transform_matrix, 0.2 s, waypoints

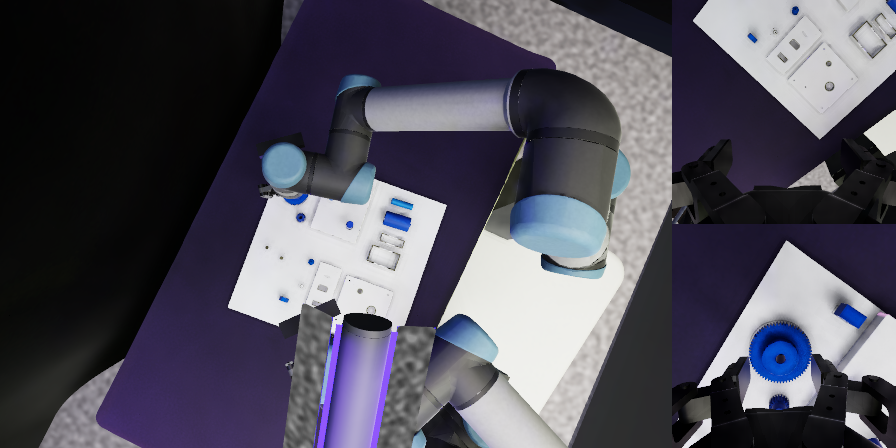R 531 6 62, 0 0 -100, -77 -64 0, 48. L 326 258 306, -3 2 -100, -66 -75 0, 85. Camera 373 134 1343, 3 -7 -100, -91 -42 0
right matrix: 0.639 -0.769 0.002 0.531 -0.769 -0.639 0.003 0.006 -0.001 -0.004 -1.000 0.062; gripper: 0.048
left matrix: 0.751 -0.660 -0.031 0.326 -0.660 -0.751 0.024 0.258 -0.039 0.003 -0.999 0.306; gripper: 0.085

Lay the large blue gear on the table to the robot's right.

right matrix: 0.643 -0.766 0.002 0.531 -0.766 -0.643 0.003 0.006 -0.001 -0.004 -1.000 0.054
left matrix: 0.751 -0.660 -0.032 0.326 -0.660 -0.751 0.024 0.258 -0.040 0.003 -0.999 0.306
